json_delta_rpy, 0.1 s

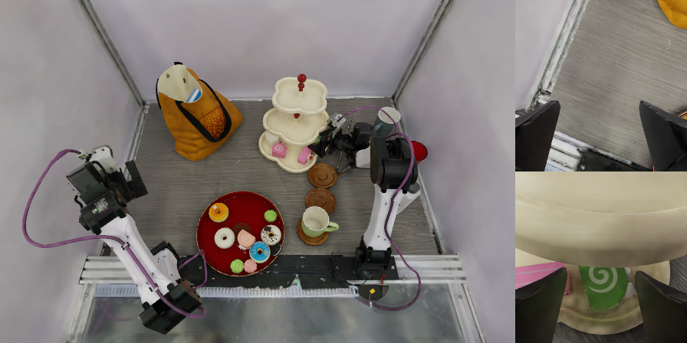R 486 -198 48, 60 77 -22, 79 -61 -1, 71. L 180 415 245, 71 30 -64, 38 -92 -1, 86. Camera -185 -6 963, 50 4 -86, 1 -100 -4

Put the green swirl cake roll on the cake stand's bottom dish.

{"right": {"position": {"x": -6.1, "y": -5.7, "z": 7.5}}, "left": {"position": {"x": -4.3, "y": -14.6, "z": -8.7}, "rotation": {"roll": -0.1, "pitch": 0.0, "yaw": -5.7}}}
